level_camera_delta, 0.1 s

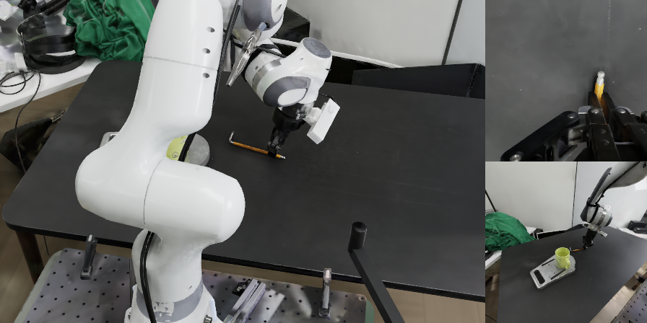R 78 1031 1161, -23 97 11, -40 1 -91, 7. Camera 1045, 0 68 74, 100 0 0

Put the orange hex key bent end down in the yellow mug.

R483454496498503497493
